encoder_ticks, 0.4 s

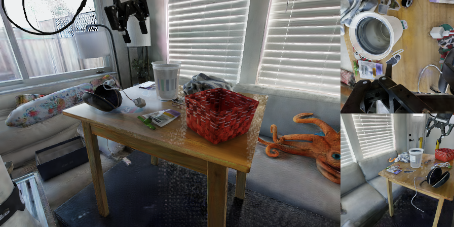R joints 11 -35 0 -136 1 121 -89, 441 91 229, 31 8 -95, -93 -18 -32, 75. Camera 102 -429 226, 62 68 -39, 73 -68 -2
2178,1646,2048,497,2058,3420,1031,75

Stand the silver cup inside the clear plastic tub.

2174,1585,2067,468,2055,3379,1062,88
